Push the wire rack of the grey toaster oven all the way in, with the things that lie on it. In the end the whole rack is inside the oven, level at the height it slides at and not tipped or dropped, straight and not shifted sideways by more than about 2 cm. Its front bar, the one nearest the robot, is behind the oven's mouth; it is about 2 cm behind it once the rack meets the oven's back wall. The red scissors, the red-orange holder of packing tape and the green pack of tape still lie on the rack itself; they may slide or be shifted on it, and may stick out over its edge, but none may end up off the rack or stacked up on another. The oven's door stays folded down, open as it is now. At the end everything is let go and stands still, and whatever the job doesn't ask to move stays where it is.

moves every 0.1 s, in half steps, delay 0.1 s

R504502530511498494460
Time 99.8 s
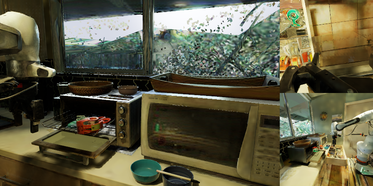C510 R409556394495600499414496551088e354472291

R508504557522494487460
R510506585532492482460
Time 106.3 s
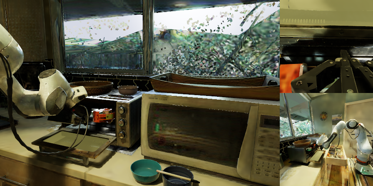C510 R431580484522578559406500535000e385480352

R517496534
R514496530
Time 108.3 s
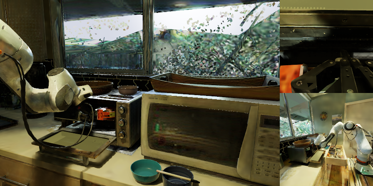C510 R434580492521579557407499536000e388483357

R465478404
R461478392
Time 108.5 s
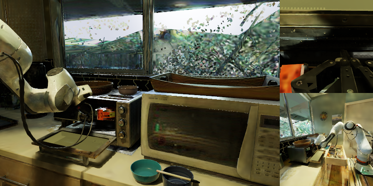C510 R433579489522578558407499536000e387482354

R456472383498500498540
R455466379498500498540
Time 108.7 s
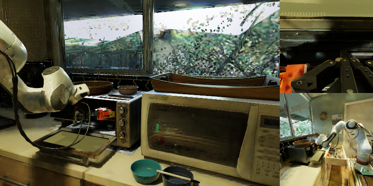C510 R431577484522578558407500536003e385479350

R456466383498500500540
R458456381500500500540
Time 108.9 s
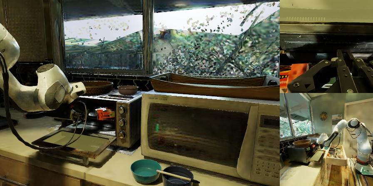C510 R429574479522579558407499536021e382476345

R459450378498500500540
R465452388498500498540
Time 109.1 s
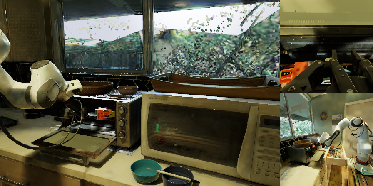C510 R426570474521578559407498536039e379473340

R470458397496500499540
R477478416496498499540
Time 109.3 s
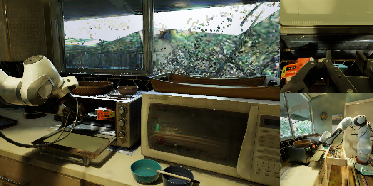C510 R424565469522578559407498537057e375471334

R485496433496498499531
R487508449496498499522
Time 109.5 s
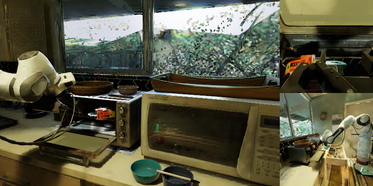C510 R424563467522578559407499537070e373470332

R488516459496498501514
R489516463496498501505
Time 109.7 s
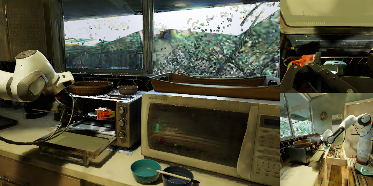C510 R424563465522578559407499536088e372469330

R489514467
R490508471
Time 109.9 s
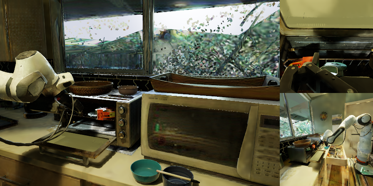C510 R423564464522578558407500536088e371469330

R493502479
R496498486
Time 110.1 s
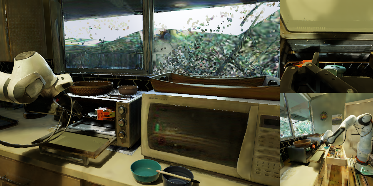C510 R423565462522579558407500536088e371469329

R501498494
hold
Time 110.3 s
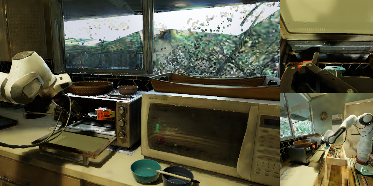C510 R422564461522579558407500536088e370469328

R503502504
R503502506
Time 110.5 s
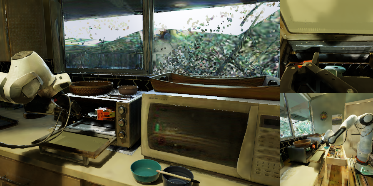C510 R422564460522579558407500536088e370469327

R501502506
R501502506
R501502506
R501502506
R501502506
R503502506
R503502506
R503502506
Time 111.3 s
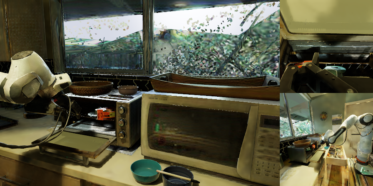C510 R422564460522579558407500536088e370469327

R503500506
R503498506
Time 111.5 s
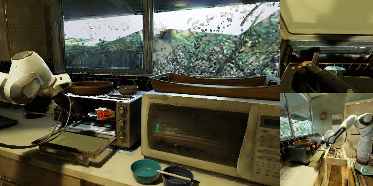C510 R422565460522579558407500536088e370469328

R501498504
hold
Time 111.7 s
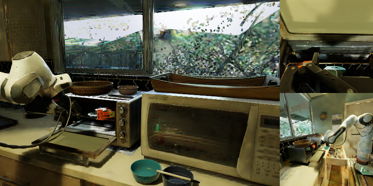C510 R422564461522579558407500536088e370469328

hold
hold
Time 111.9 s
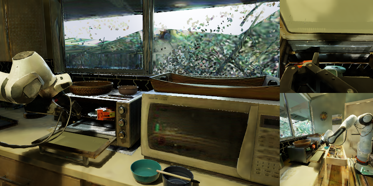C510 R422564461522579558407500536088e370469328

hold
hold
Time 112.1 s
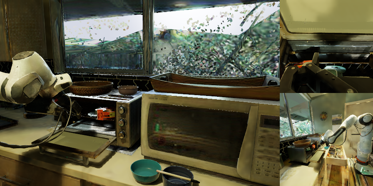C510 R422564461522579558407500536088e370469328

hold
hold
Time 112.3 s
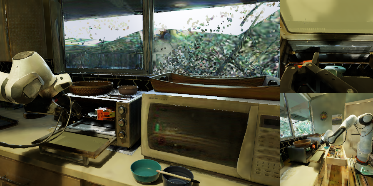C510 R422564461522579558407500536088e370469328

hold
hold
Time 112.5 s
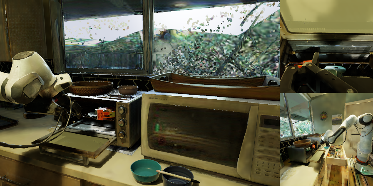C510 R422564461522579558407500536088e370469328

hold
hold
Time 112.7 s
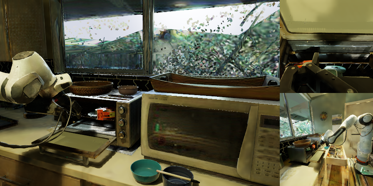C510 R422564461522579558407500536088e370469328

hold
hold
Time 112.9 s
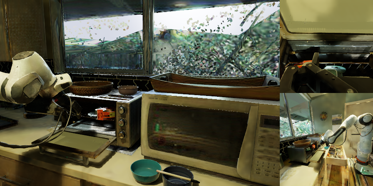C510 R422564461522579558407500536088e370469328

done
